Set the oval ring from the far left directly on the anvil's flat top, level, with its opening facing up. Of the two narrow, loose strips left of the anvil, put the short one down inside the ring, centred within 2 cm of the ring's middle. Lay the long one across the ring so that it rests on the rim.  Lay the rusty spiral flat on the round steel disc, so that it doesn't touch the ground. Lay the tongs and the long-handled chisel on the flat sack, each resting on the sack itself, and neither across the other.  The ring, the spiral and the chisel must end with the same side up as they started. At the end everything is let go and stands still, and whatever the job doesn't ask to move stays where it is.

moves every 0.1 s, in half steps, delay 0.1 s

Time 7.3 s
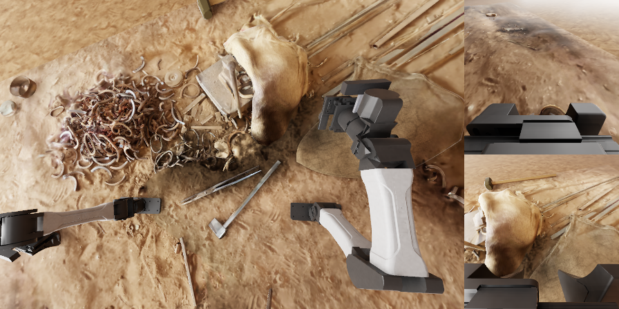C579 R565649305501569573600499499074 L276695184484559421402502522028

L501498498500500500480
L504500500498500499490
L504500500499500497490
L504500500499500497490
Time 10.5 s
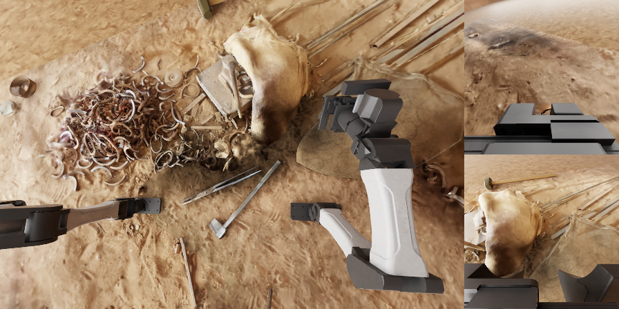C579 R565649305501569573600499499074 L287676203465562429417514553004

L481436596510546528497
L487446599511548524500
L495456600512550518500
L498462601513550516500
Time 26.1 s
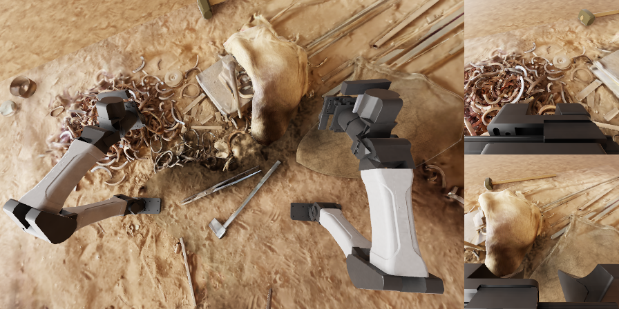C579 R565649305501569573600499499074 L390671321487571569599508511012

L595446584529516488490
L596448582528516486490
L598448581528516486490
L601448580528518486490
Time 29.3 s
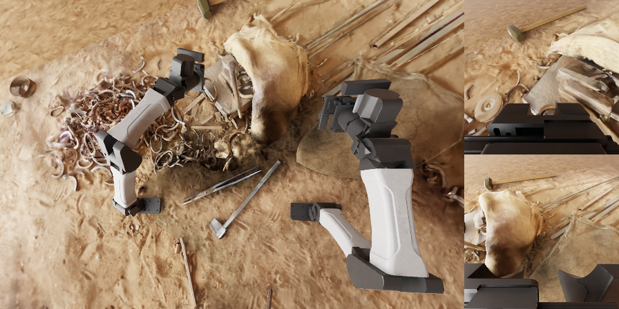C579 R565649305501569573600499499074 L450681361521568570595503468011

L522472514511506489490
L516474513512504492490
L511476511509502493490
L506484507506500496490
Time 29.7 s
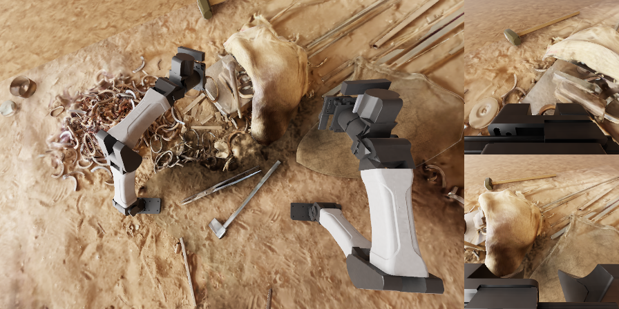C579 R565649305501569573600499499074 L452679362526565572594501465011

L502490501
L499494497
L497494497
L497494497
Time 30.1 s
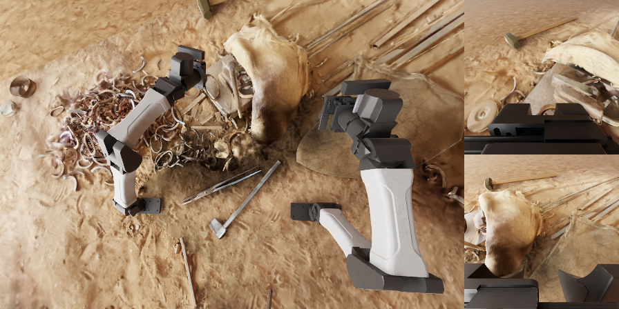C579 R565649305501569573600499499074 L453678363527563573594500465011

L497496497
L497496497
L497496497
L497496497
L497496497
L497496497
L499496497
L499496497
L499496497
L499496497
L499496497
L503500497499498502490
L509502499
L513504501497496503490
L514506504497494503490
L511512509497492501490
L507536514497490503490
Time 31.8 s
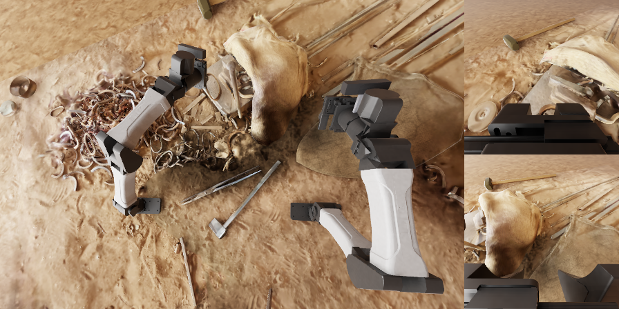C579 R565649305501569573600499499074 L456674362528562573593500464011

L497562512491490507490
L495570513491492507490
L495568513491492507490
L495562513493492506490
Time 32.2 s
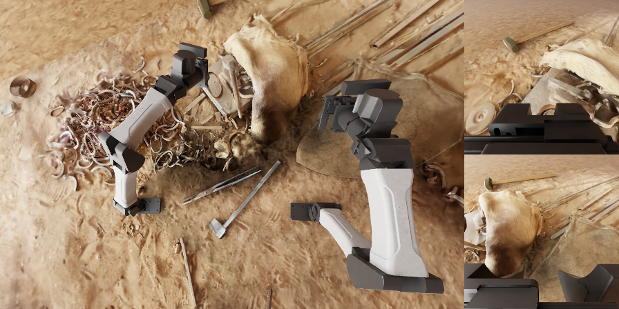C579 R565649305501569573600499499074 L457675363528562573593500464011

L496560516494492504490
L497560518494492504490
L497562518496494505490
L498562521496494505490
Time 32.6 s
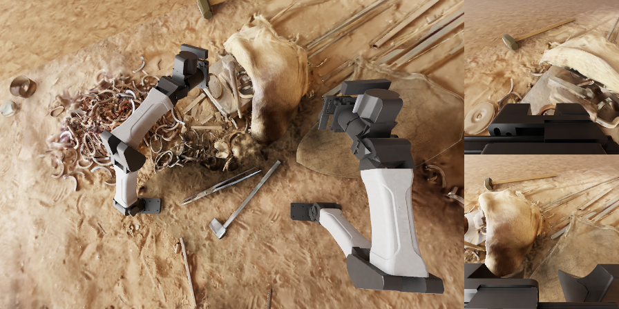C579 R565649305501569573600499499074 L457677363527563572593500464011

L496552520497494503490
L496546520499494502490
L498546521499494502490
L496546520499494502490
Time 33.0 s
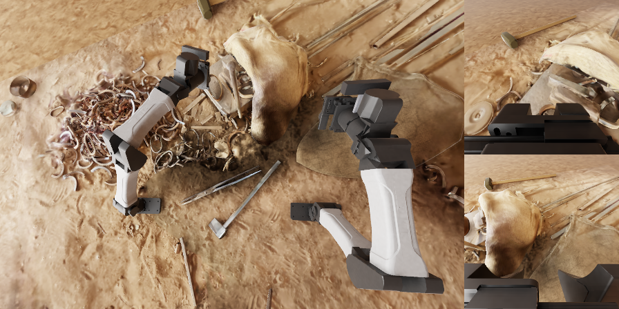C579 R565649305501569573600499499074 L457679363527564572593500465011

L497548518497494503490
L497548518497494503490
L496544516497494503490
L492542509496494505490
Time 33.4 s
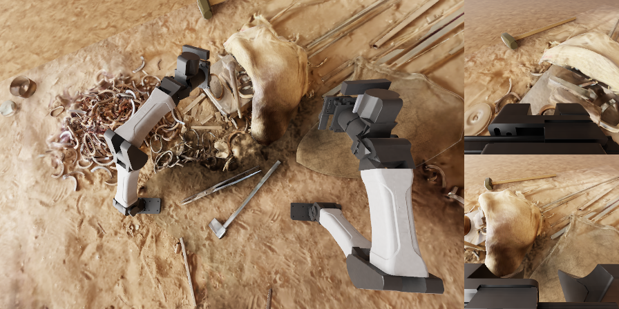C579 R565649305501569573600499499074 L458680365528563573594500465011

L491534505496496505490
L491526501496496505490
L493518497496498505490
L492512494498500506490
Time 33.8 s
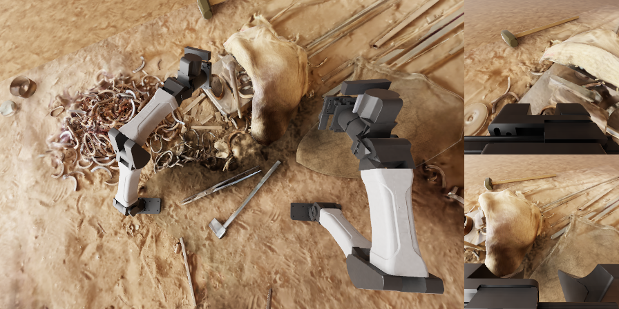C579 R565649305501569573600499499074 L458683366526563573594499467011

L492510494498500506490
L492510494498500506490
L493510495498500506490
L493510495498500506490
L493510495498500506490
L493508497
L493510497
L493510495
L493508495
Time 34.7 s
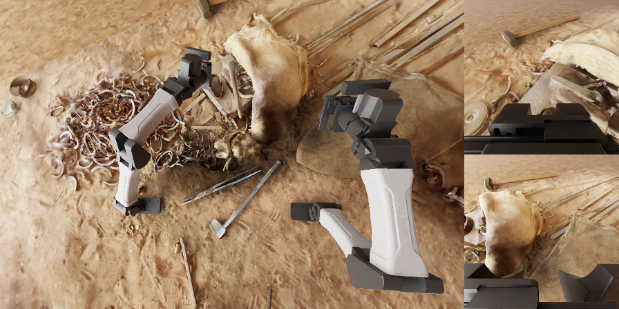C579 R565649305501569573600499499074 L458683366526563573595499467011

L495508496
L495508496
L495508496
L495508496
L497508497497502503515
L497508497497502503515
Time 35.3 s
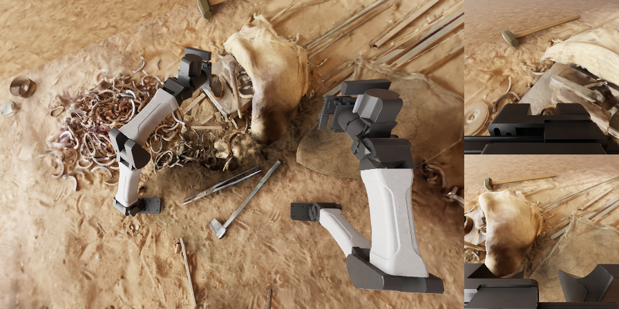C579 R565649305501569573600499499074 L458683366525563573595500468011

L497508497497502501515
L505496498
L507494499499500493500
L505494498499500493500
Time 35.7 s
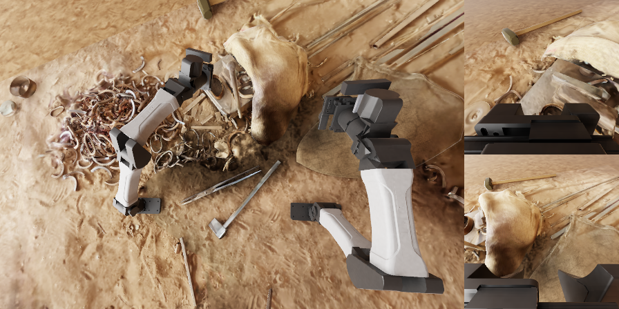C579 R565649305501569573600499499074 L456685365523564573594503467026

L505494498499500493500
L505494498498500495500
L507486499
L507478499
L506462500500500494500
L507448503503500493500
L508432501508500491500
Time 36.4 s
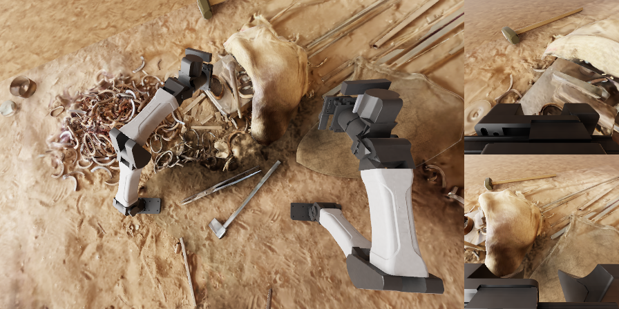C579 R565649305501569573600499499074 L456685365523566572594503467026

L508414501511500489500
L507396494511500489500
L504376484511500489500
L503364462509510489500
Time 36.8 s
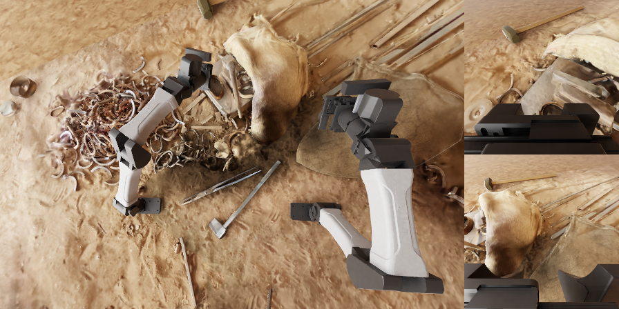C579 R565649305501569573600499499074 L455684364522567571594504467026

L506354446509518489500
L510364456512516488500
L512374451514522488500
L512394440510528491500
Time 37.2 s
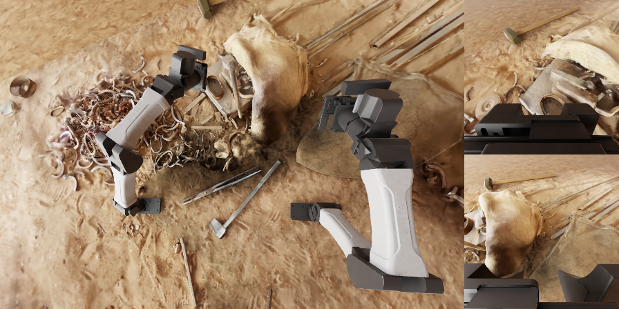C579 R565649305501569573600499499074 L453674358524568569593503465026

L512424420507538494500
L518428416508544492500
L526448424510546491505
L536458439514546487505
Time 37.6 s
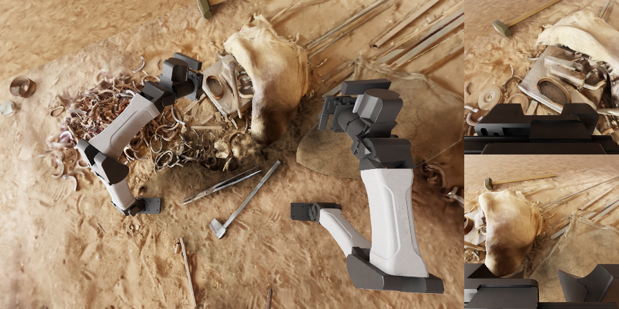C579 R565649305501569573600499499074 L448674344530575559588502453026

L541476454517544485507
L542488463518542484500
L543488470520542484506
L543478479520538483500
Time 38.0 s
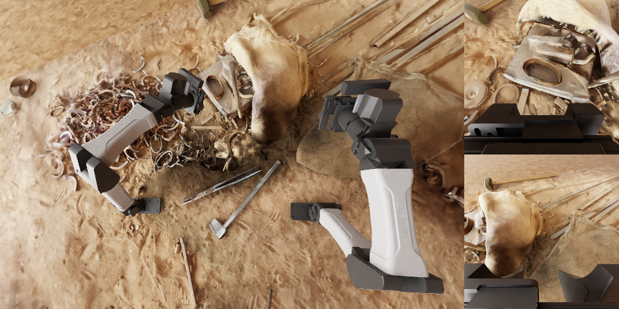C579 R565649305501569573600499499074 L447684333538579548579500438033

L546456493524532480500
L548444501526528479500
L546440504526526479500
L544440503526524480500
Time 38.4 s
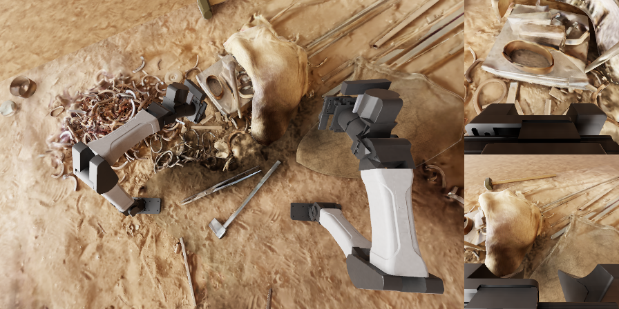C579 R565649305501569573600499499074 L447692328544580541571498429036

L543442505525520482500
L541440506523518482500
L542438509523516482505
L542436509523516482505
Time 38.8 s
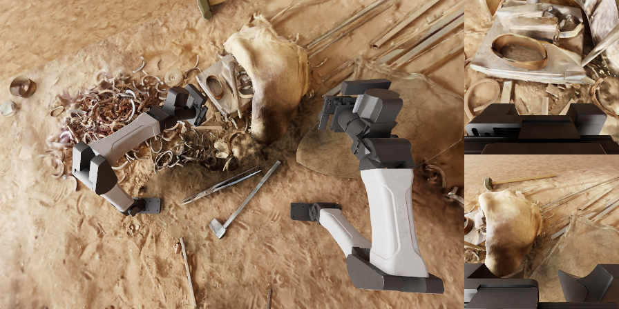C579 R565649305501569573600499499074 L447695325546580538567497425036

L541436511523516482500
L539438510522516483500
L541436511522514483500
L539432515522512483500
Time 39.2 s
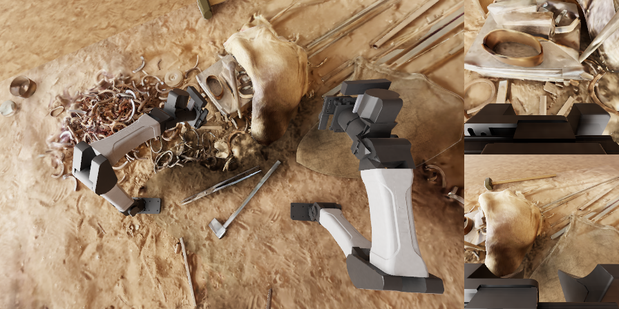C579 R565649305501569573600499499074 L447697324548580536564496423040

L539430516522510483500
L541428517522510483500
L539428516522508483500
L539428516522508483500
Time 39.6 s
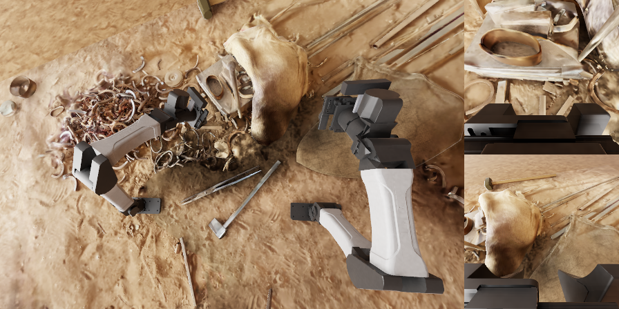C579 R565649305501569573600499499074 L447697324549579536563497422040

L534434517520508484500
L525454513514506488500
L511480509507502494500
L502500505
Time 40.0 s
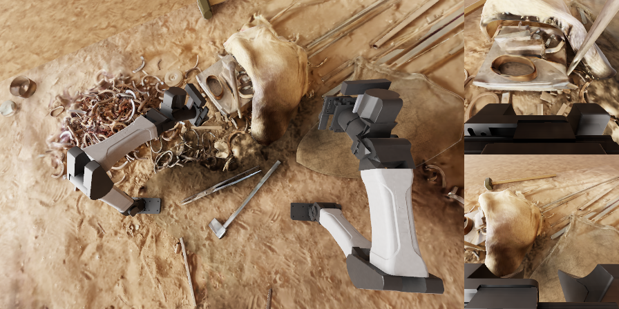C579 R565649305501569573600499499074 L452688326556572541560499420040

L499504502
L499506502
L499506502
L497506501
L500506500
L499506502
L499504502
L500504500
L499504502
L499504502
L500504500
L499504502
L498504499
L498504499
L498506499
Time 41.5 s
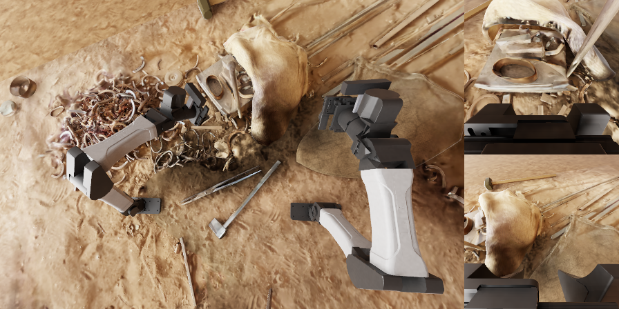C579 R565649305501569573600499499074 L452688326557571542560500420040

L498506499
L500520504
L503536508497502503500
L506546511
L507548514
L507526514
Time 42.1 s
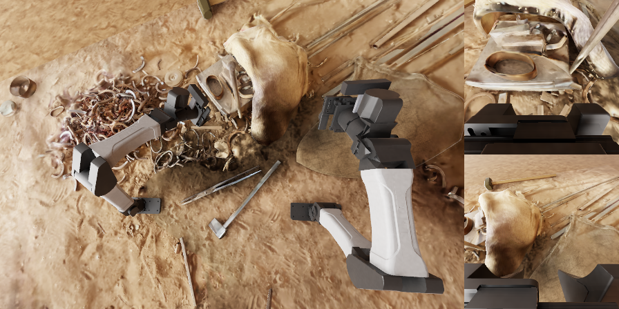C579 R565649305501569573600499499074 L452694326555574539560498420040

L509514515506504496500
L509510515506504496500
L507512514506504496500
L505518509506504496500
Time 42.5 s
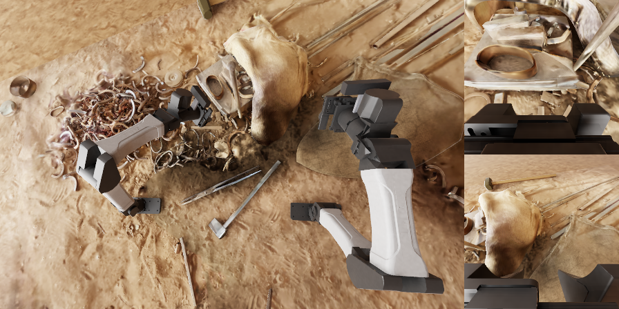C579 R565649305501569573600499499074 L453698327555574539559498420040

L503516508504502495500
L502516505504502495500
L499520502
L497526497
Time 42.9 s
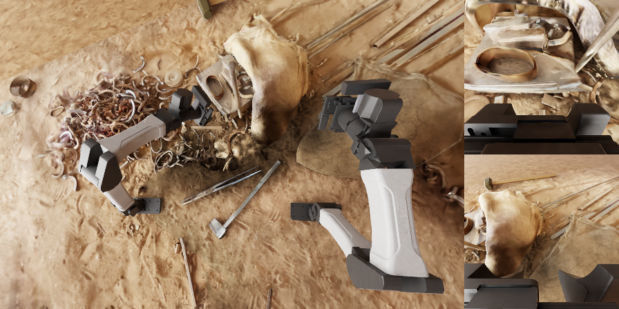C579 R565649305501569573600499499074 L454698329556573540559499419040

L494528493
L492528492
L493530491
L491532490
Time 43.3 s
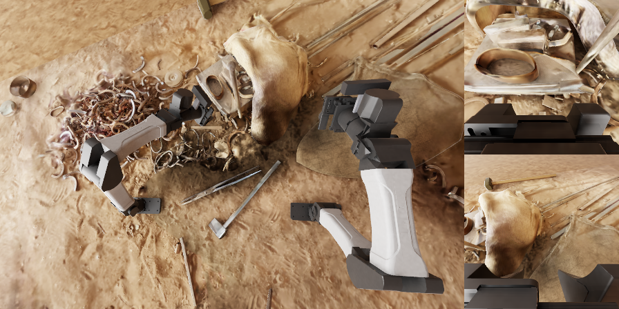C579 R565649305501569573600499499074 L454699329556572541559500419040

L491534490
L489534489
L489532489
L489528489
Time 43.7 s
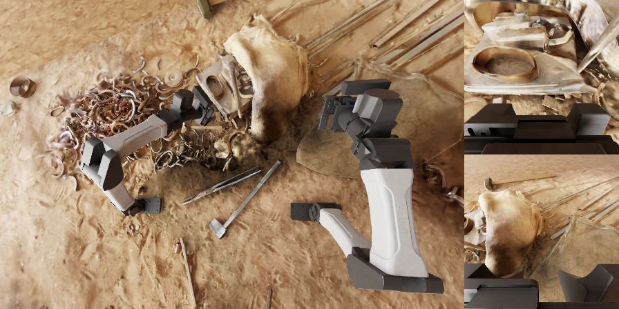C579 R565649305501569573600499499074 L454700329556572541559500419040

L492524488
L491524490
L491524490
L489524489
L492520488
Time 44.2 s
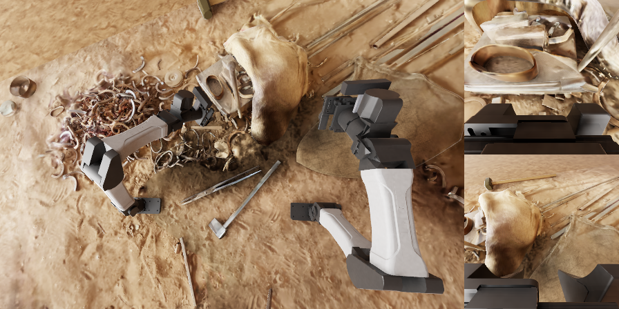C579 R565649305501569573600499499074 L455701329557571541559500419040

L494520489
L493520486
L492520488
L492520488497502503460
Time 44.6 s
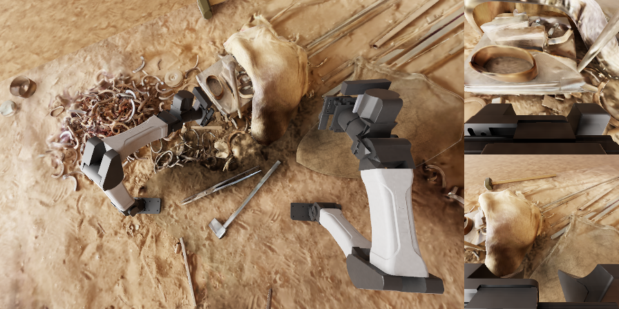C579 R565649305501569573600499499074 L455701329557571542559500419040

L492520488494502504460
L489518485494502504474
L488516486494502504489
L488518486494502504489
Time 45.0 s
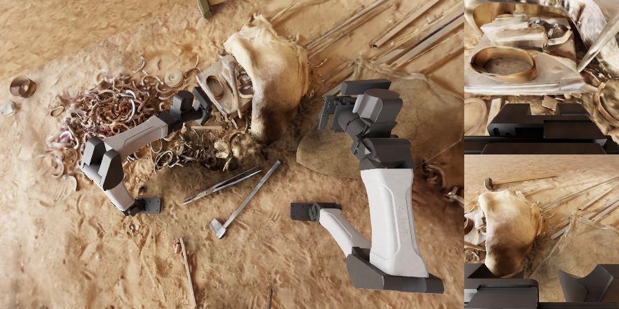C579 R565649305501569573600499499074 L455701329558570542558500419012

L489518485494502504489
L491516485494502504490
L491516485494500504490
L491516485494500504490
L491516485494500504490
L488516486494500504490
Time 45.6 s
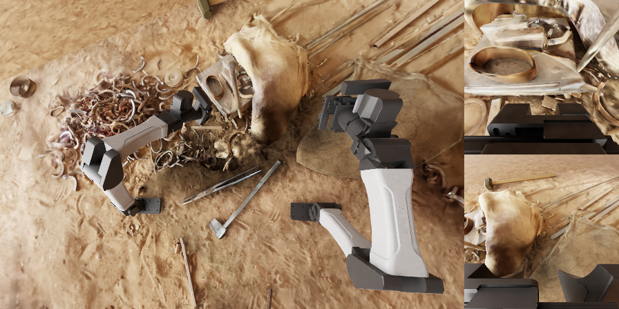C579 R565649305501569573600499499074 L455701329558570541558500419012

L488516488494500504490
L488516488494500504490
L488516486493500506490
L491516485495500507490
L490500487495490502490
L488482488496480498490
L487456490496466494490
L487430490498454490490
L490406493501446487490
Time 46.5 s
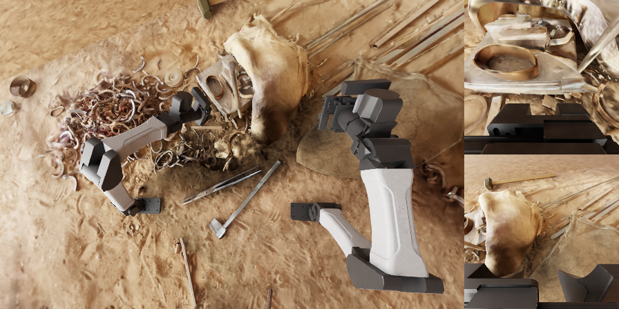C579 R565649305501569573600499499074 L454701329557570543563498422012

L495380502504442484490
L498364514510438481490
L496362520513436479490
L496366529513436479490
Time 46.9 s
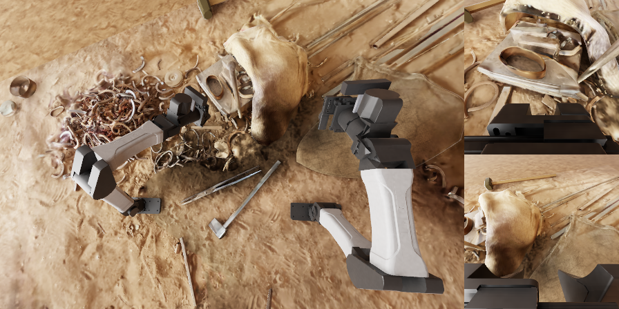C579 R565649305501569573600499499074 L454692327548569554578494438012

L500368537514436478490
L505368550515436476490
L506368557517436475490
L511382567517436475490
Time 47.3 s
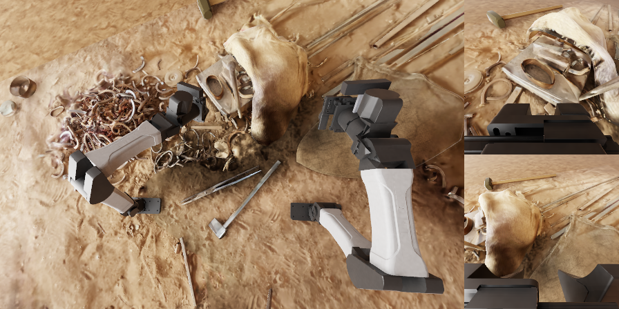C579 R565649305501569573600499499074 L454682331536565567591490460012

L510406574515436476490
L510442578510436481490
L507474575505438483490
L502490566504442486490
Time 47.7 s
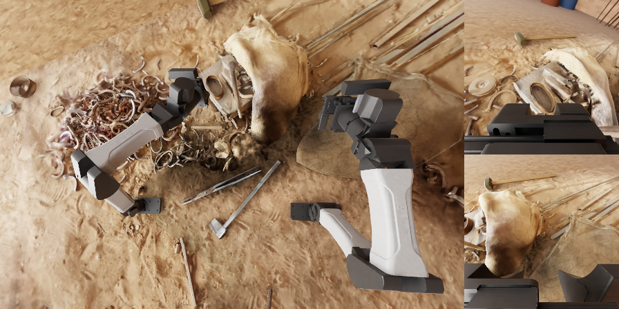C579 R565649305501569573600499499074 L458670343523556579597482485012

L502488557504446486490
L499476543505456487490
L500468537508462486490
L499468532509468489490
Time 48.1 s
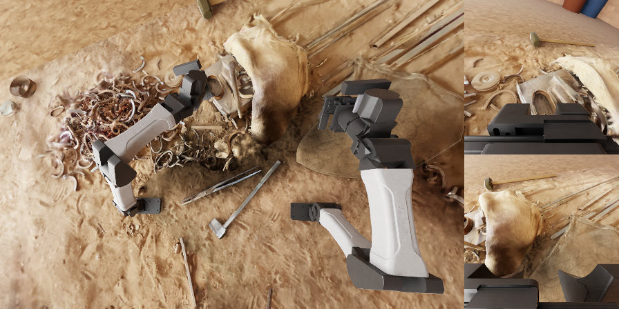C579 R565649305501569573600499499074 L459674351508557582597478506012

L502470531509470489490
L502476527508474491490
L500478522508476492490
L499476519508478492490
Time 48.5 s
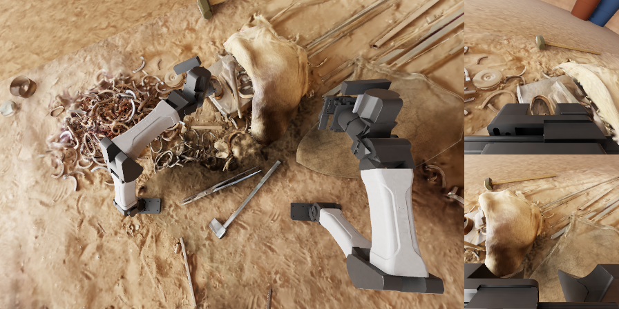C579 R565649305501569573600499499074 L460675355502556583596475515012

L500472522509478493490
L501470522509478493490
L502470520509482493490
L499472513509484495490
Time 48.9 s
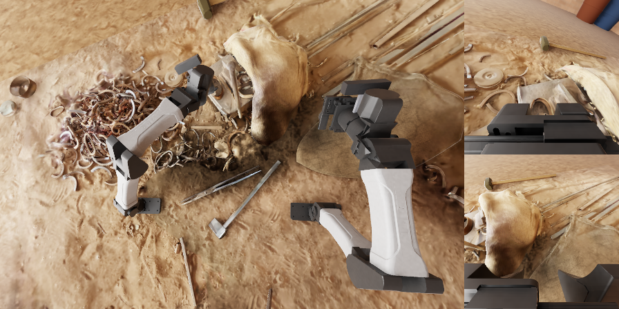C579 R565649305501569573600499499074 L460675358497555583594474521012

L498474506508488497490
L498472506508490497490
L500472506508490497490
L500472504508490497490
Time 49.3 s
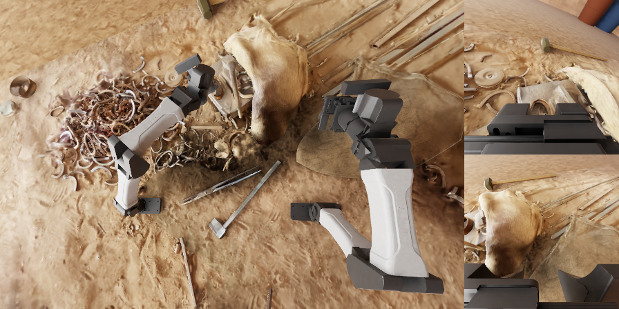C579 R565649305501569573600499499074 L460675359496555583594473522012

L502474505506492496490
L504480502506496496490
L502488501
hold
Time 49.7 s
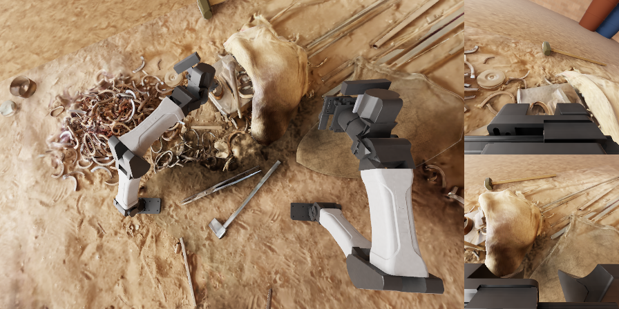C579 R565649305501569573600499499074 L460673359493553585592471525012

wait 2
L502504510502500501490
L506510518503500503490
L508516523505498504490
L509520525505500504490
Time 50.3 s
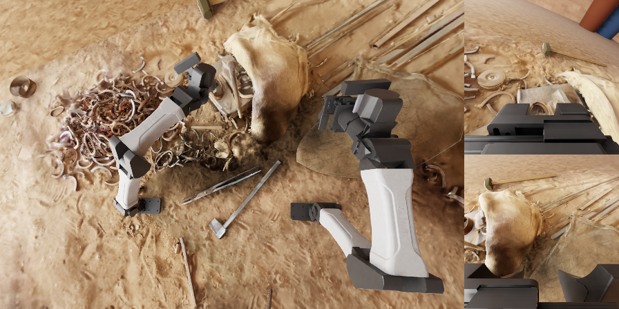C579 R565649305501569573600499499074 L460673359493552585592472526012

L506520518
L505512515
L505504513506502500490
L503506512
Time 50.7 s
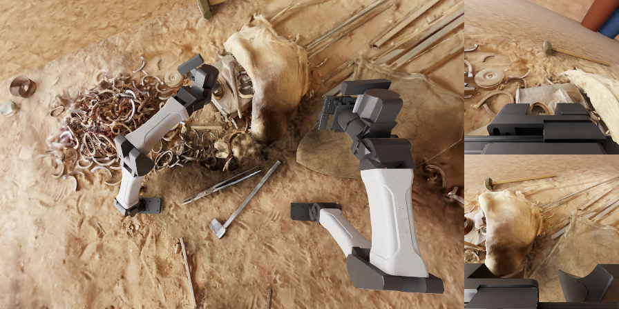C579 R565649305501569573600499499074 L461677361491552585592472527012

L502514510
L500522506
L498528504
L497530503500502506490
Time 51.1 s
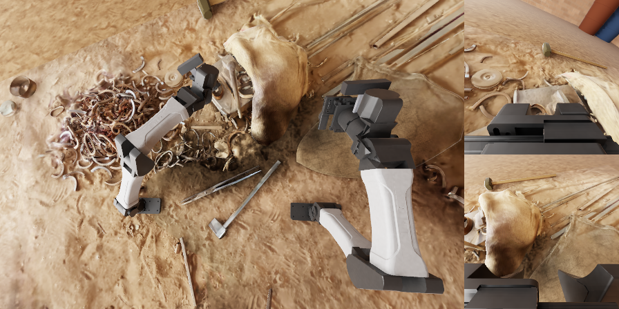C579 R565649305501569573600499499074 L462676362492550586592470526012

L497530503500502506490
L498526504
L498522504
L498520504
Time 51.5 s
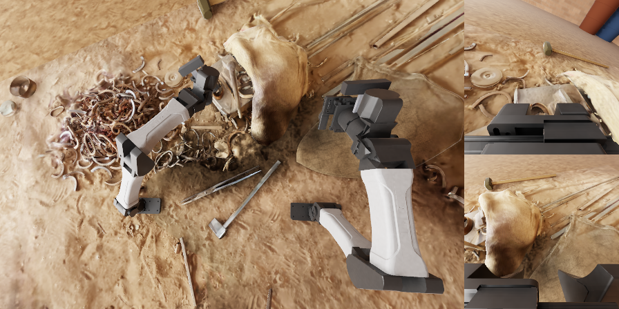C579 R565649305501569573600499499074 L461679362491550586592470526012

L499518502
L499516502500504506490
L499516502498504506490
L499518502498504506490
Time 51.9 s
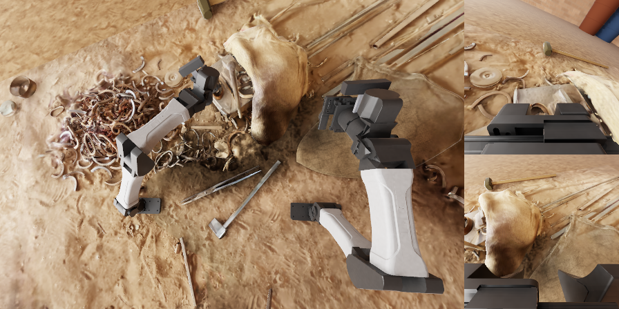C579 R565649305501569573600499499074 L461679362491550586592470526012

L499516502
L499516502
L500514500
L500508500
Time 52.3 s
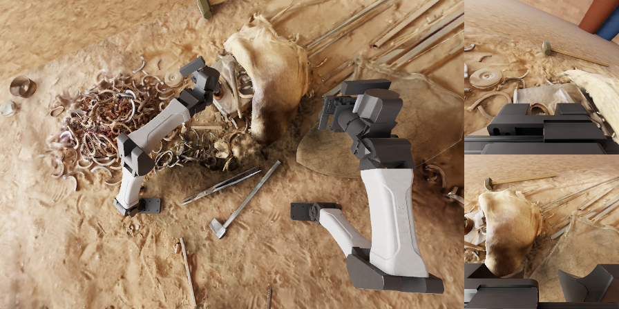C579 R565649305501569573600499499074 L461680363491550586593472525012

hold
hold
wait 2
L500498500501500498514
L500498500501500498511
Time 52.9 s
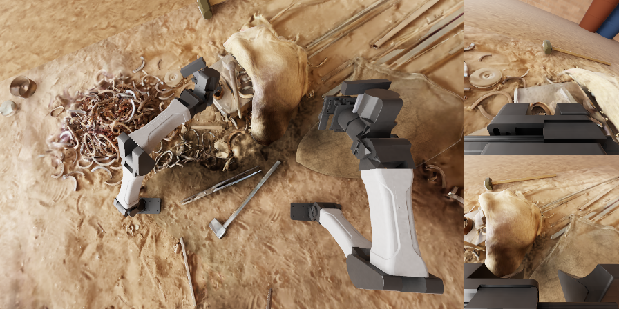C579 R565649305501569573600499499074 L461681362491550586593473525012

L500498500501500498510
hold
hold
hold
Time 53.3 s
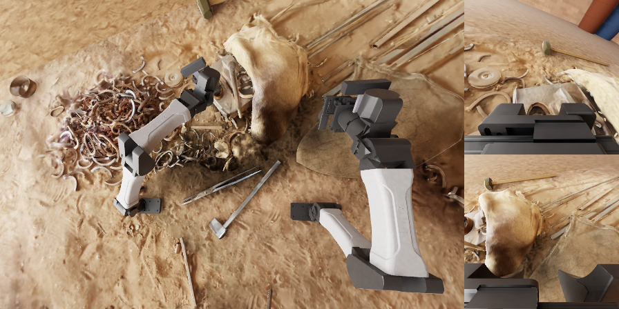C579 R565649305501569573600499499074 L462681363492549587593472525022

hold
L497500497
L497500497
L497500497
L500500496
L500500496
L500500496
L497500497
L497500497
hold
L499500497
L497500497
hold
L499502497
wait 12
L498492499
L500486500
